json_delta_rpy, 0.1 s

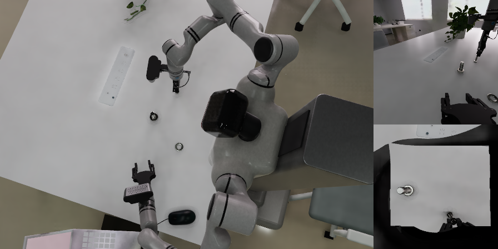R 289 -208 67, 0 0 -100, 19 -98 0, 18. L 310 162 94, 42 -72 -54, -86 -50 0, 47. Camera 107 224 1288, 7 -23 -97, -95 -31 0

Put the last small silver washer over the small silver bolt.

{"right": {"position": {"x": 0.5, "y": -0.1, "z": -4.5}, "grip": 0.08}, "left": {"grip": 0.78}}
